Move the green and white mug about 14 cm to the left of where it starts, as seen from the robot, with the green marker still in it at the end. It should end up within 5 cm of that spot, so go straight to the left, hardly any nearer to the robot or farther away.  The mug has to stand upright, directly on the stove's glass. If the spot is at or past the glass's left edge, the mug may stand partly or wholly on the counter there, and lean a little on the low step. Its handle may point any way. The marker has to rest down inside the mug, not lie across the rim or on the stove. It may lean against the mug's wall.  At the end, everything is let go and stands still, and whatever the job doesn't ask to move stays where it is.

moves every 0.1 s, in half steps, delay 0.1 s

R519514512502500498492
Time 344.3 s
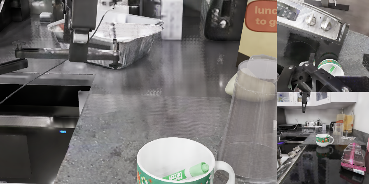C525 R478551385487599489476508597089e384438350

R538526522502502496492
R559544535505502494481
R574554544505504494488
R581558549504504496490
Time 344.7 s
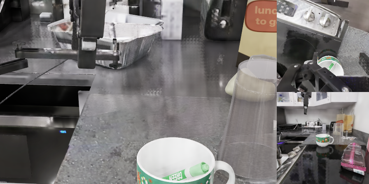C525 R481554387490599491476506597073e387438351

R585562549502504496487
R587562550503504494487
R585562549503504494490
R583564549503504494487
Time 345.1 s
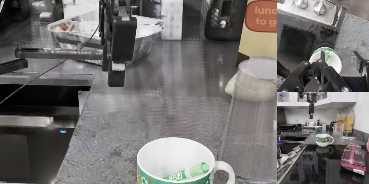C525 R491562393492600494478504597055e399441353

R583568547503504494488
R581568547503504494491
R576572542503506494500
R568570538503506494500
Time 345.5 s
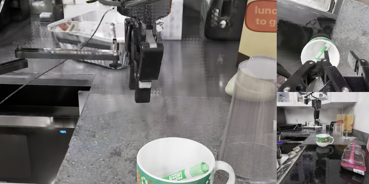C525 R499570398495600497479502598042e409445355

R559564533501504494500
R552556526501504494500
R544542521
R537534514
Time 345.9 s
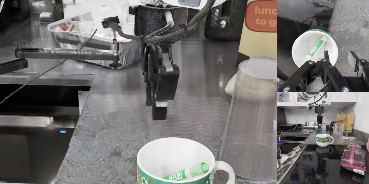C525 R506581403497600499480500598043e418451357

R531530509
R527526509498502496500
R523526507
R523524507
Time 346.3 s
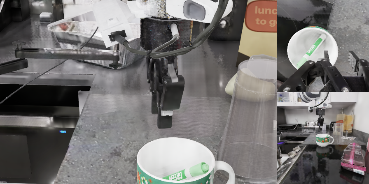C525 R508585404497600500481499598043e422453358

R521524506498502496500
R523524507
R522518504
R520514504
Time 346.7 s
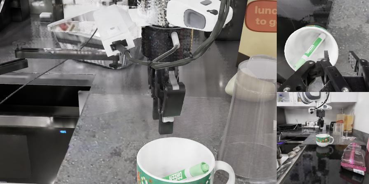C525 R509587404498600501481499598043e423454358

R520508504
R520504504
R518504504
R518504502
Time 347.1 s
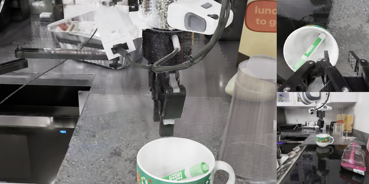C525 R509588404498600501481499598043e424455359

R514506503
R510506503
R506504501
hold
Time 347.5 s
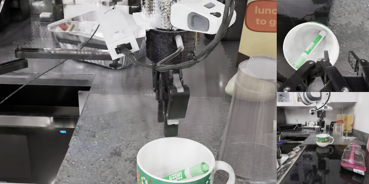C525 R511589405499600500482500598043e425456359

hold
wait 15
R496512502
R496528504
R496548504
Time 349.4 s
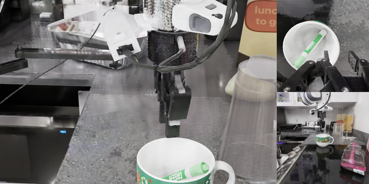C525 R511589405499600499482500598043e425456359

R495564506
R497568506
R502568504
R504554502
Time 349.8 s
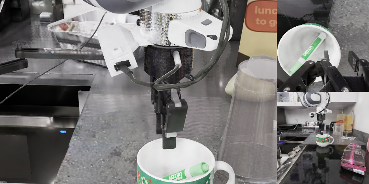C525 R510596405499600500481500598043e428458360

R506540503
R508526503500502498492
R508516503500502498492
R508512503500502498493
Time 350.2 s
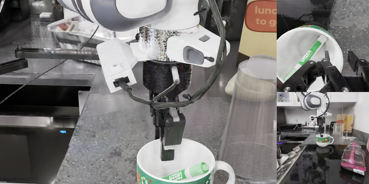C525 R510600405499600500481500598038e430461361

R506510503
R506512503
R504512502
R504512502
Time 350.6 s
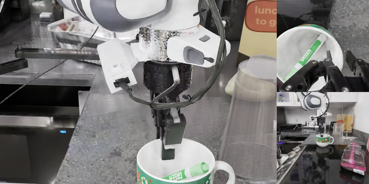C525 R510600405500600500482500598034e430461361

R504508502
R504504502
R506500501
R506498501500500500466
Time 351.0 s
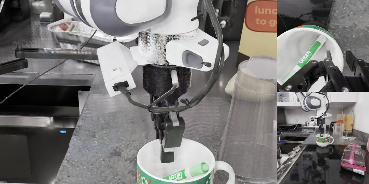C525 R510602405500600500482500598034e431461361

R504498500500500500466
R502500500500500500469
R500500500500500502480
R498500500500500502490
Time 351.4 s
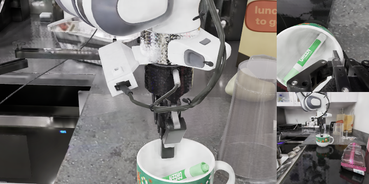C525 R511602405501600500482500598008e431462361

R496502500500500502495
R496502500500500502495
R496502500500500502495
R496502500
R496502500
R496502500
R496502500
R496488500
R496472500
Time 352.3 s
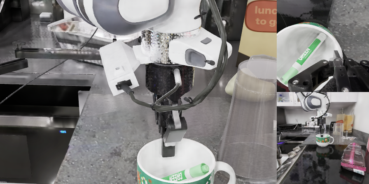C525 R511601405500600500482500598006e431462361

R499458508500508502495
R504444517500516500495
R507444547502524498495
R512448574502528496495
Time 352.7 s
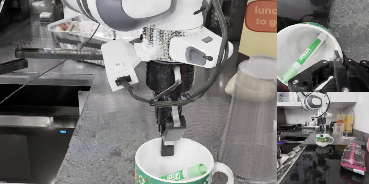C525 R511600406499600499486501599005e431462362

R510454594502526496495
R511462604502526498495
R512472592502522498495
R518480591502522498495
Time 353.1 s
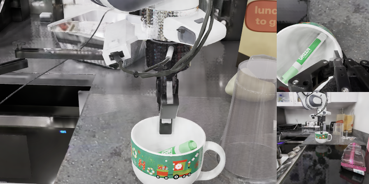C525 R511597418499600499498501600005e430463366

R523486587502524498495
R522486575502520498495
R525490569502522498495
R524492561502522498495
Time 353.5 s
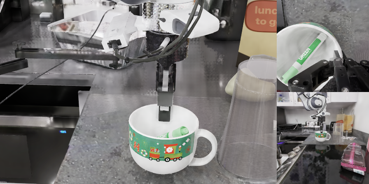C525 R511598430499600498508502600005e431467372

R523492551502520498495
R524496535504520498495
R524498523504522498495
R525496513502520498495
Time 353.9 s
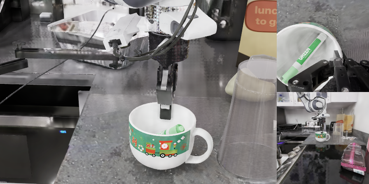C525 R512601436499600498518502598005e433471376

R521488510502514496495
R519486512502510496495
R513492511504506498495
R511496511
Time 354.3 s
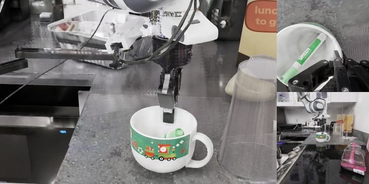C525 R514603436499600498524502597005e434473377

R511500511
R509504511
R509504511
R509504511
R509504511
R509504511
R509504511
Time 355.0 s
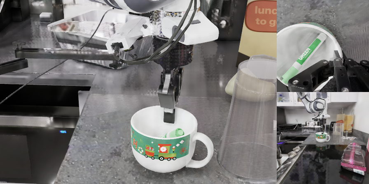C525 R514603437499600498525502597005e434473377

R507504509
R507504509
R507504509
R507504509504500498537
R507504509502500498537
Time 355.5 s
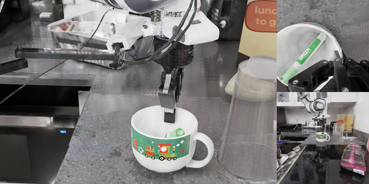C525 R514603437499600498525502597006e434474378

R507504509502500498534
R507500509502500496524
R505492507502500496514
R504490502
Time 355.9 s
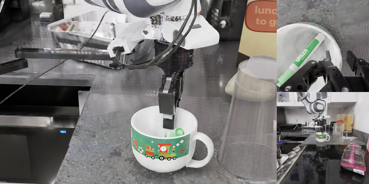C525 R515605437499600499525501597037e435475378

R500490500
R498492498
R496492496
R496494496
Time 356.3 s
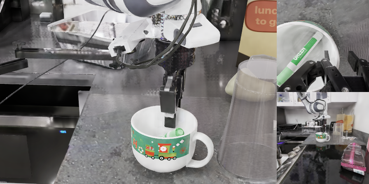C525 R516605438500600500526500597042e435475379

R496494496
R494494495
R494496495
R492472495
R492448495
R492406495500500502511
